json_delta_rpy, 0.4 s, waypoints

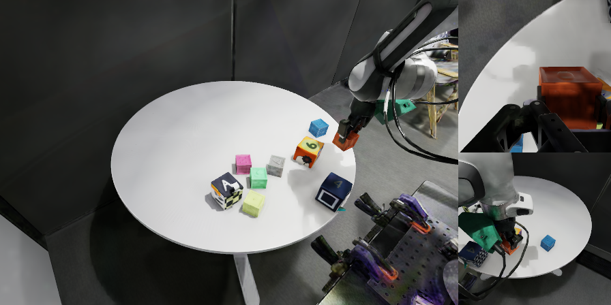R 442 -217 144, 3 0 -100, 15 99 0, 48. Camera 218 488 676, 55 -45 -70, -62 -78 1

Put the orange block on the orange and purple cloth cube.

{"arm": {"position": {"x": 60.9, "y": 48.2, "z": 25.8}, "rotation": {"roll": -0.2, "pitch": 1.3, "yaw": -1.0}, "grip": 0.08}}
